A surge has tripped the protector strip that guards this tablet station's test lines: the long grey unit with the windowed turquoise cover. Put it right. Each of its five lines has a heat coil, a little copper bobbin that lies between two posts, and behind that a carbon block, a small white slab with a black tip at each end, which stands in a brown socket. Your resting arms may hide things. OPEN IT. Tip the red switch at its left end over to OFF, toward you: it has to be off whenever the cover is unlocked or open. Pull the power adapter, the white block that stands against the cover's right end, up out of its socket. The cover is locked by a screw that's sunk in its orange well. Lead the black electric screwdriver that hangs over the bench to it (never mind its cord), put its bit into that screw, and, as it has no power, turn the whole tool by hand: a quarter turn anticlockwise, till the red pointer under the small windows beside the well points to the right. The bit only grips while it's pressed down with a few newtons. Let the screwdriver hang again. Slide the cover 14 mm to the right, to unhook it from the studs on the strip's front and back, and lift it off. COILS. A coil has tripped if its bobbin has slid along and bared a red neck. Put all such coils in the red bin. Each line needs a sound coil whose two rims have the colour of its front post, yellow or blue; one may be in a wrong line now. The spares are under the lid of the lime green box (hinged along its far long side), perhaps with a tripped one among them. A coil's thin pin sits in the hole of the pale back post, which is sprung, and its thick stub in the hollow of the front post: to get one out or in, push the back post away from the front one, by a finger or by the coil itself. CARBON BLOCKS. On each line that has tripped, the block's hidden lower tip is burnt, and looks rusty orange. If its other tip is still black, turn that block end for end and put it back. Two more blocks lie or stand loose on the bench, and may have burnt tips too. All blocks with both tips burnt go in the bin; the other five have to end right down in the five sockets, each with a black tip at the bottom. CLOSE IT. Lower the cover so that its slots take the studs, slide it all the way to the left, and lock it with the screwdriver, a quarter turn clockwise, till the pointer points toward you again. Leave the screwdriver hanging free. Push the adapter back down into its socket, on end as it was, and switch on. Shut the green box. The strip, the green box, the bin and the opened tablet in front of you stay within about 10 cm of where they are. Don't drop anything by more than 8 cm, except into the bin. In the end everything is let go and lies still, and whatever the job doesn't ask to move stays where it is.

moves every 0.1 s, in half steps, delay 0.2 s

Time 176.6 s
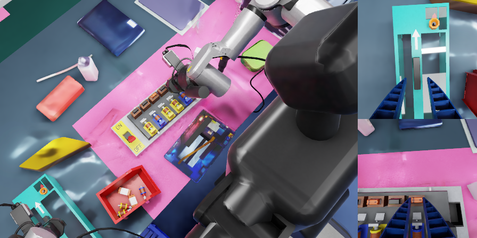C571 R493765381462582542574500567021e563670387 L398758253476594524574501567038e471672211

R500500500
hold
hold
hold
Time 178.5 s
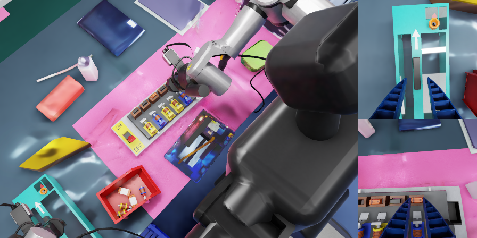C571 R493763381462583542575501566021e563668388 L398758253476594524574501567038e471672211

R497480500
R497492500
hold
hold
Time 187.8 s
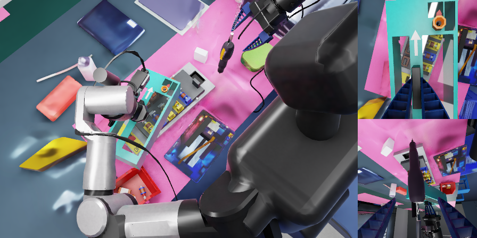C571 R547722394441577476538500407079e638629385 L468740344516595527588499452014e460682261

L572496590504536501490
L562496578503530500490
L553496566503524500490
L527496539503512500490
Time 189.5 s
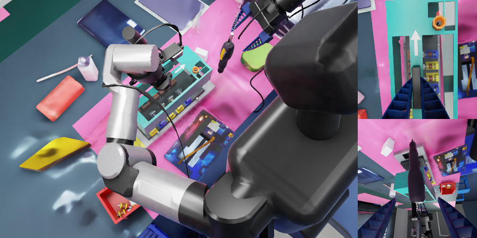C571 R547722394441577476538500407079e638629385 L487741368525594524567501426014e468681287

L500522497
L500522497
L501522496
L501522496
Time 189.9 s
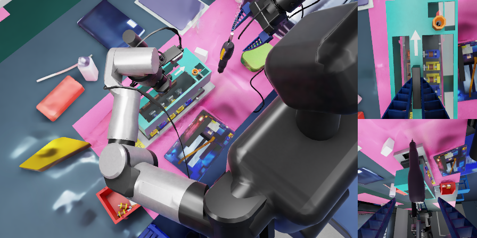C571 R547722394441577476538500407079e638629385 L487744368525594524567501426014e469683287

L500522497
L500522497
L500522497
L500522497
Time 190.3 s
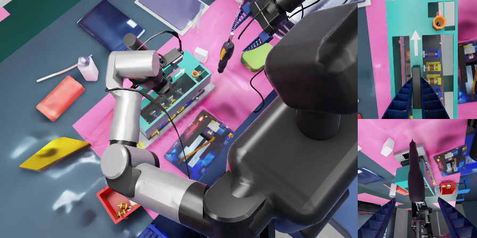C571 R547722394441577476538500407079e638629385 L487748368525594524567501426014e470684287

L500522497
L501522499
L501522496
L501522496
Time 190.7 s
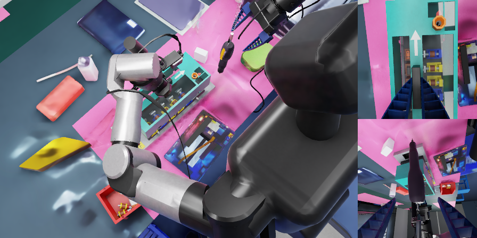C571 R547722394441577476538500407079e638629385 L487752368525594524567501426014e471685287

L500524497
L500522497
L501522496
L501520496
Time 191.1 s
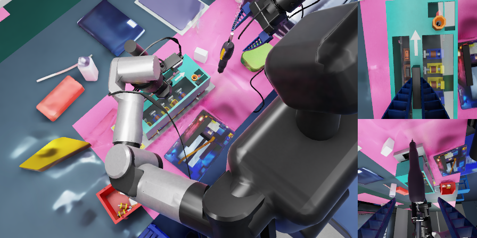C571 R547722394441577476538500407079e638629385 L487756368525594524567501426014e472687287

L500518497e497496500
L499516499e496494502
L499514499
L499514499
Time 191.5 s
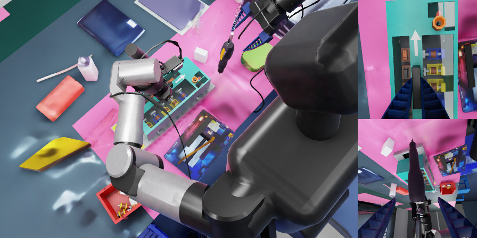C571 R547722394441577476538500407079e638629385 L487759368525594524567501426014e472687287

L499514499
L500510497
L500506497
L499504499
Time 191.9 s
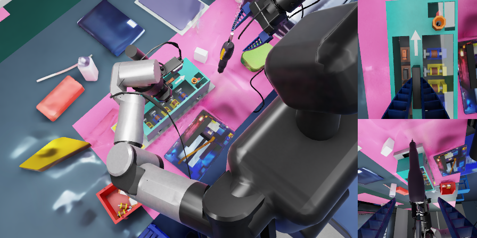C571 R547722394441577476538500407079e638629385 L487761368525594524567501426014e472687287

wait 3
L496502496
L493502493
L491500492
L490500490
L490500490
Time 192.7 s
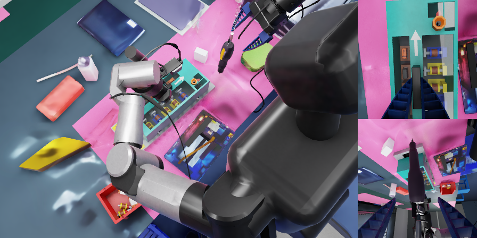C571 R547722394441577476538500407079e638629385 L487762367525594524567501426014e472688287

L490498490
L490498490
L488498492
L493498496
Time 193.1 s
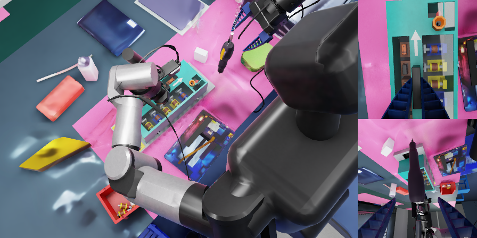C571 R547722394441577476538500407079e638629385 L485762366525594524567501426014e471688285

L496500496e493490499
L497500497e493490499
L494500497
L496500499
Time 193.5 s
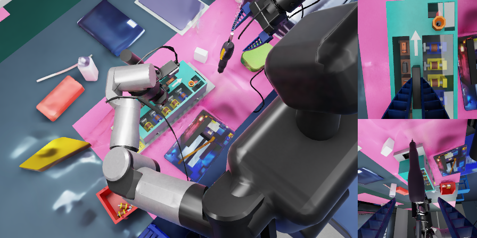C571 R547722394441577476538500407079e638629385 L484762365525594524567501426014e470687284

L497500497
L497500497
L497500497
L497500497500500500523
L497500497500500500523
L499500499500500500518
L504500501
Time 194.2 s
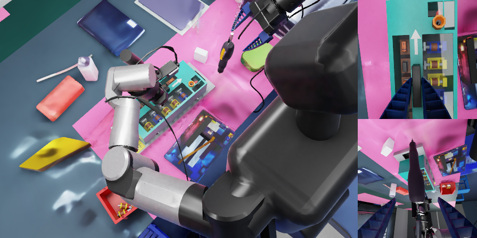C571 R547722394441577476538500407079e638629385 L484762365525594524567501426025e470686284

L504500501
L504500501
hold
R491518497 L494474495
R483536495499500501500 L487450488
R477540492 L472444471497480503465
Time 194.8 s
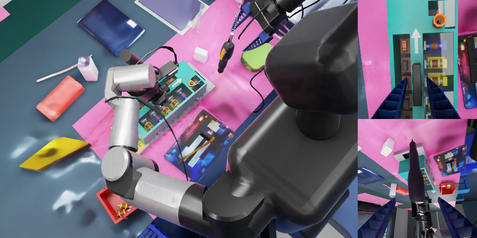C571 R547722394441577476538500407079e638630386 L484761365525594524567501426035e469686283

R479542494 L469452454493462504465
R477538492 L469480440492450506479
R479534491 L469502437492440506500
R479532491 L471514431493438504500
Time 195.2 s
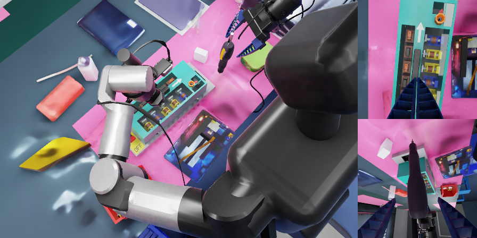C571 R543731393441577476538500408079e637638389 L479751358519595525580500440001e464683276

R480532492 L471516431496438504500
R489518495 L470516430499438504500
R496506499 L468514429499438504500
R499500501500502500460 L467510427502436504500
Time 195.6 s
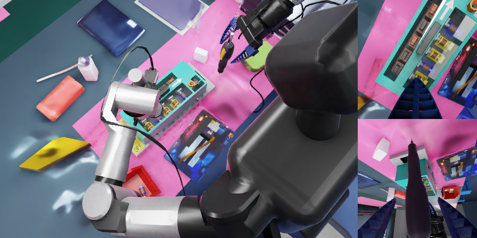C571 R539737392441577476538500408079e635645391 L472753345503596527599501483000e461684263

R500502500500502500460 L467506430506436503500
R501502499500500500460 L470510430509438503500
R501502499500500500460 L471514431510438504500e508502433
R501500501500500500460 L483526440511442503500e514508444
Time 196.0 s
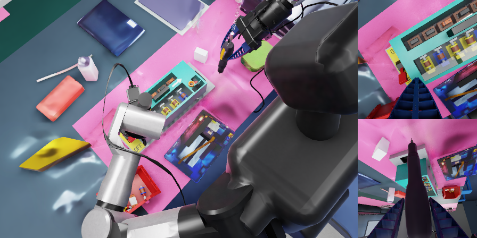C571 R539737392440577476538500407044e635645391 L465754331488595528595503531000e462686249

R501500501500500500460 L489536448511446503500
R500500500500500500460 L501528467506470500500
L505512486499492499500
hold
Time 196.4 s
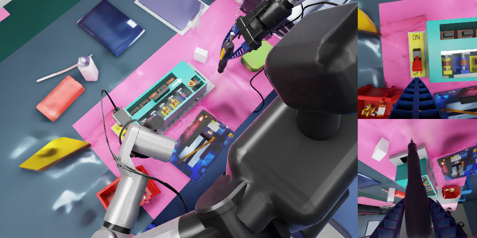C571 R539737392440576476537500407042e635645391 L461759321474593528575501566000e464688239

hold
hold
hold
R500474500
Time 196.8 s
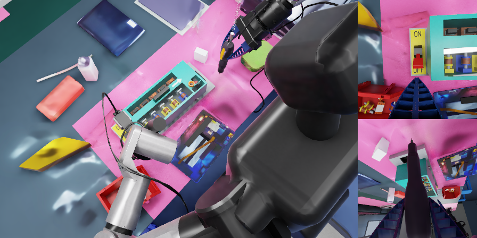C571 R539737392440576476537500407042e635645391 L462759320474593527574501567000e465689238

R500446500
R489428500503492497490
R479424499505484494490
R456436494507466493490
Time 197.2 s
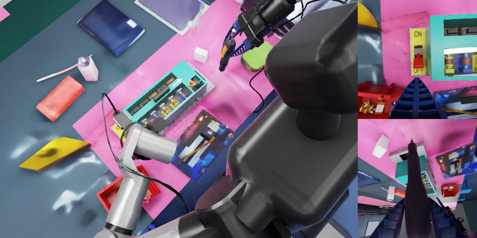C571 R539733391441577475538499407042e635642390 L462760320474593527574501567000e465689238

R442450492507452490490
R429452488503448491490
R428450489501450493490
R428448489497448494490
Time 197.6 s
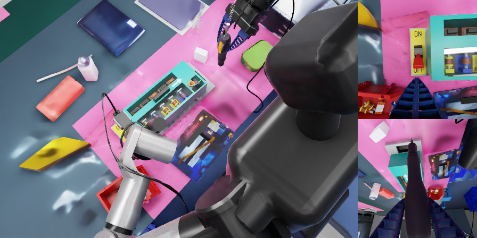C571 R533721389457583464562497421042e625645395 L462760320474593527574501567000e465689238

R429448488494448495490
R427458486490448499490
R430466484487448505490
R434488479485454508490
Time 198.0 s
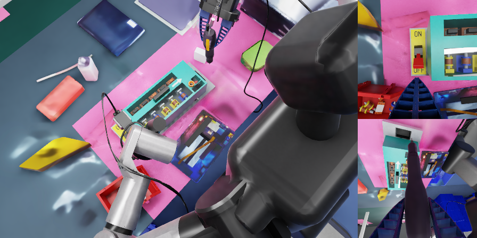C571 R521713386479583449587491451042e597653400 L462760320474593527574501567000e465689238

R436502478482460513490
R461506486487478507490
R481500493496496502490e454490476
R494496500
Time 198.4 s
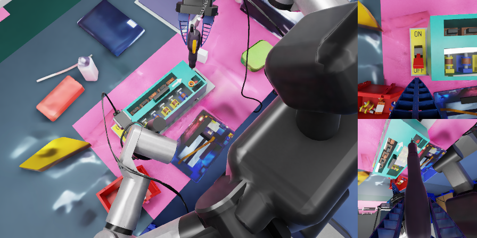C571 R510711383493576436598493482042e568655393 L462760320474593527574501567000e465689238

hold
hold
hold
hold
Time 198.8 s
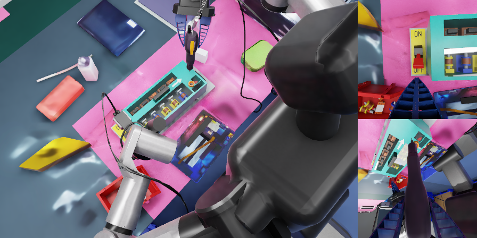C571 R509711382494576435598493483042e564654391 L462760320474593527574501567000e465689238

hold
hold
hold
R501500493500496500490
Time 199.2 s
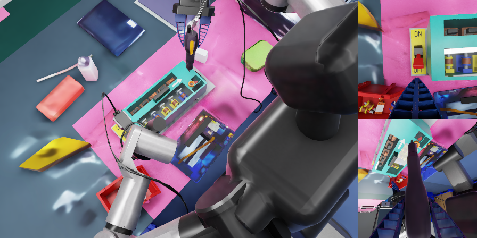C571 R509711382493576435598494483042e564654391 L462760320474593527574501567000e465689238

R505502486500492500490
R507502481500490500490
R507504481499490499490
R507504481499490499490
R507504481499490501490
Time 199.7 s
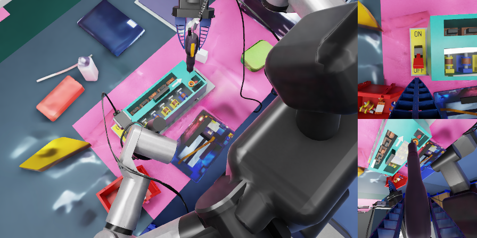C571 R509711380497576435599494487042e564654391 L462760320474593527574501567000e465689238

R507504481499490501490
R508506483500490500490e501488501
R507506481500490500490e499486501
R510512490503490500490
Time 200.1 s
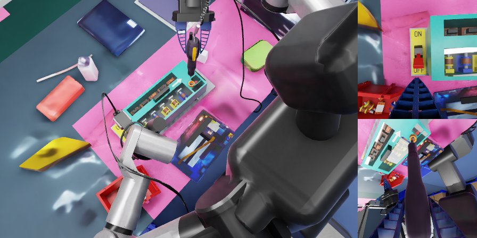C571 R510711376500575434600494494042e564655391 L462760320474593527574501567000e465689238

R505516494500494500490
R503518497
R504522498
R501524499
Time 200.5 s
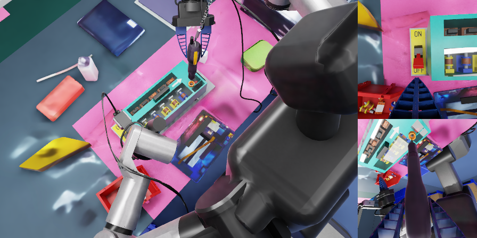C571 R511713374503575434600494498042e564654391 L462760320474593527574501567000e465689238

R501524499
R501524499e494498497
R503522500e494498497
R506524505
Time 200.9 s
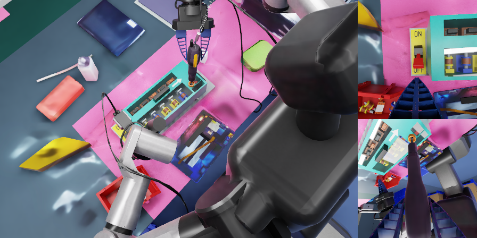C571 R511716373503575434600494498042e563655390 L462760320474593527574501567000e465689238

R501518501
R501516499
R503512500
R503512500
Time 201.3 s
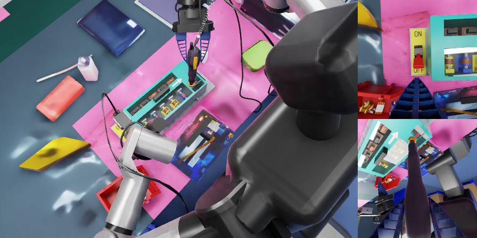C571 R511719373504575434600494498042e562656390 L462760320474593527574501567000e465689238

R501514499
R501514499
R503510500
R503506500
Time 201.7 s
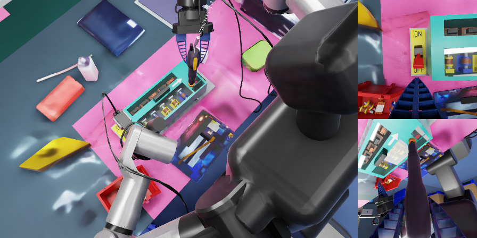C571 R511721373503575434600494498042e562656390 L462760320474593527574501567000e465689238

R503506500
R503506500
R503506500
R503504500
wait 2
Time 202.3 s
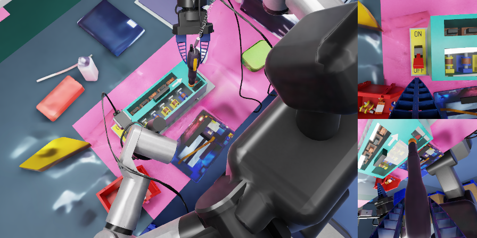C571 R511722373504575434600494499042e562657390 L462760320474593527574501567000e465689238

hold
R500502500
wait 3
R500508500
R500510500
R500508500500516500490
R500508500501532499490
R506506503501540499490
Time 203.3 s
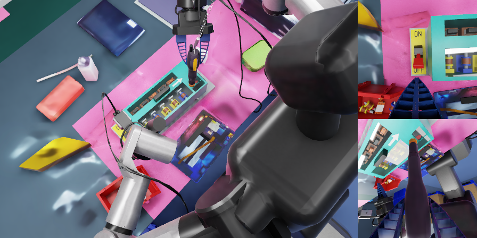C571 R511722373502575434600495497041e564657390 L462760320474593527574501567000e465689238

R507506501500538500490
R507506501500538500490
R506506500500540497490
R506508500500538497490
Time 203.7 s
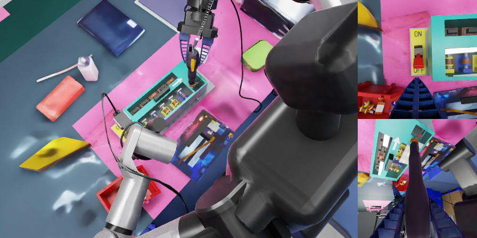C571 R510722373484575436595495470041e580654398 L462760320474593527574501567000e465689238

R506508500499538499490
R507508501499538499490
R508508500500538497490
R508508497500538497490
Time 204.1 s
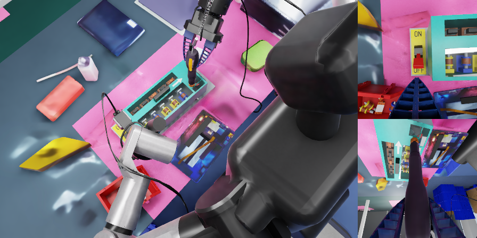C571 R509722374466575443583495444041e595651401 L462760320474593527574501567000e465689238

R510508498500538497490
R510508498499538499490
R508508497499538499490
R508510497500538497490
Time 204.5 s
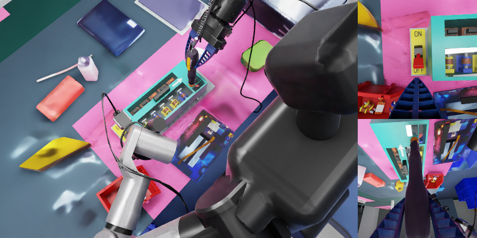C571 R508722374451575455563495423041e606646400 L462760320474593527574501567000e465689238

R510508495500536497490
R513508495500536497490
R513508495498538496490
R511506494498536496490
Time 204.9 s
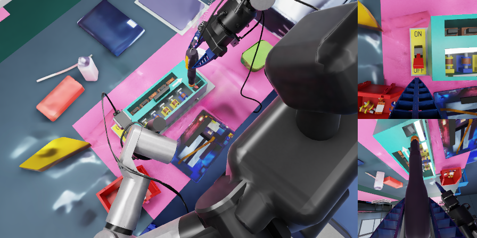C571 R508722375439574471538495408041e612640399 L462760320474593527574501567000e465689238

R511506494497542497490
R510506493497548497490e523540502
R507506496496556499490e521558504
R506504497496562502490e511570505
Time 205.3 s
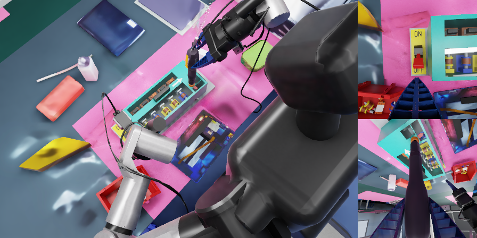C571 R508722375436575484520496402041e613637399 L462760320474593527574501567000e465689238

R506502497494564503490e507602504
R506502497494544503490e504580501
R508504491494516500490
R504506490494502497490
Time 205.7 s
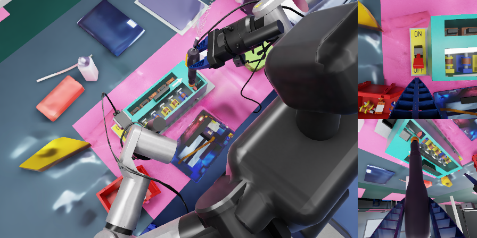C571 R508722376434575506487497401041e614648399 L462760320474593527574501567000e465689238

R503508491
R500500500500500500490
R500500500
hold
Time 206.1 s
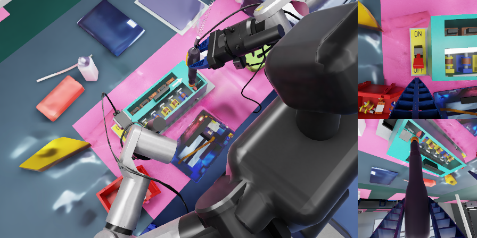C571 R509722377434574508483496401041e615651399 L462760320474593527574501567000e465689238

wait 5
R500500500
R500498500
R500496500
R500494500e508522497
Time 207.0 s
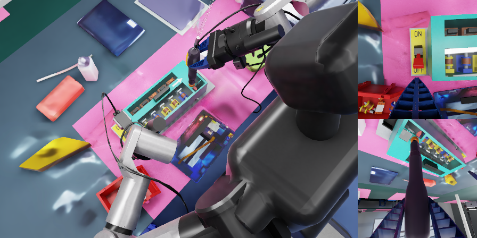C571 R509722377434574508483496401041e615651399 L462760320474593527574501567000e465689238

R500492500e513526495
R499490501
R497482500
R497476500
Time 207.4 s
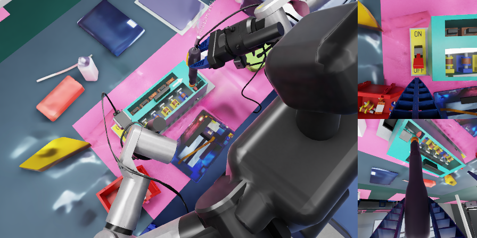C571 R509721377434575508483496402041e616654399 L462760320474593527574501567000e465689238

R497466500e508508497
R496458502e508508497
R505450510503494500490
R516444518508486497490
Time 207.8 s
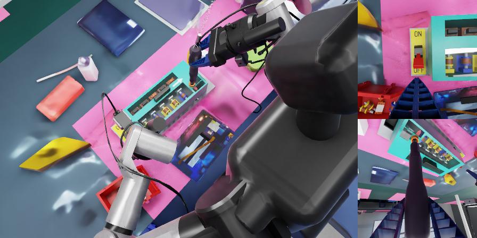C571 R510717376435576508483496402041e618653398 L462760320474593527574501567000e465689238

R536460537514476494490
R548482545517468494490
R555514549511474494490
R555534541504478498490
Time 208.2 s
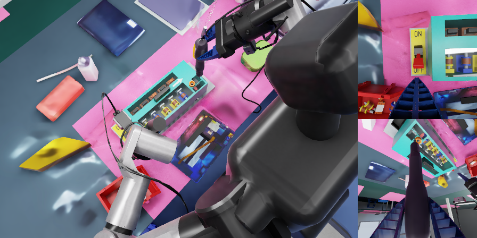C571 R514711377437578502496499400041e623645397 L462760320474593527574501567000e465689238

R556548534499480499490
R557556532497482500490
R553556531496484502490
R553556531494484500490
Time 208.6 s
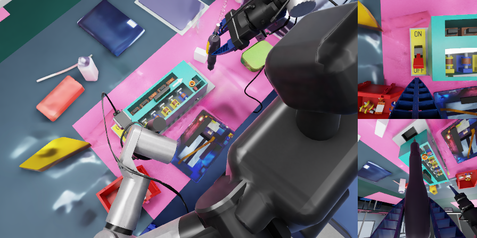C571 R526717384439578491519504402041e633636391 L462760320474593527574501567000e465689238

R535538524497490500490
R537540524497488503490
R544546523496480504490
R537560522497488500490
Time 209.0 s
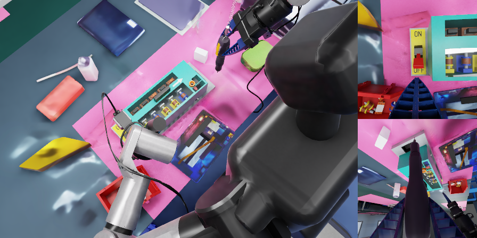C571 R534726389439577482530501405041e635638390 L462760320474593527574501567000e465689238

R520562514499498499490
R506532503
R504512501
hold
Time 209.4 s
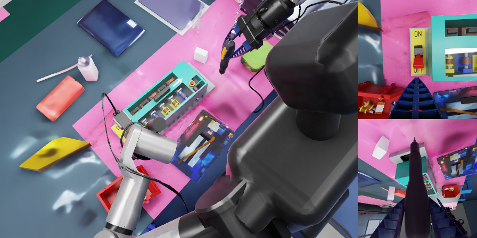C571 R539736391440576476537500407041e635644391 L462760320474593527574501567000e465689238

hold
hold
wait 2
R499498501501500501540
R499498501501500501540
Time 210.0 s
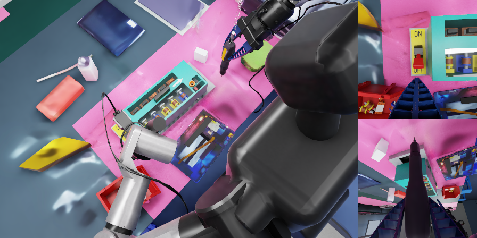C571 R540737391440576476537500407041e635645391 L462760320474593527574501567000e465689238

R500498500500500500534
R501500501500500500514
hold
hold
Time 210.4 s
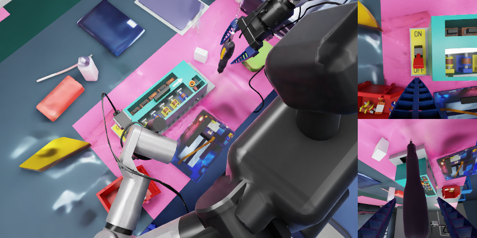C571 R540737391440576476537500407078e635645391 L462760320474593527574501567000e465689238

hold
hold
R511478505
R526458511
